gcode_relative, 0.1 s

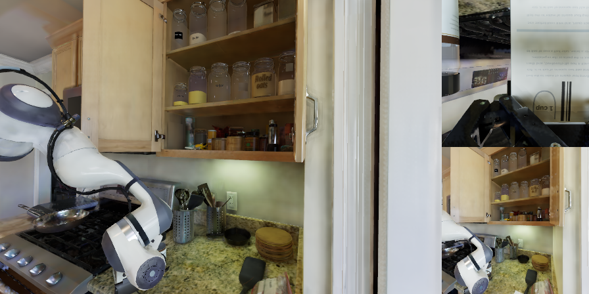R 495 145 143, 43 87 -26, -90 44 -1, 64. Camera 44 -480 530, 90 44 0, 44 -90 1

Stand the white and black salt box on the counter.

G91 G1 X-0.5 Y-1.4 Z0.3 A-0.1 B-0.1 C-0.2 S88.3
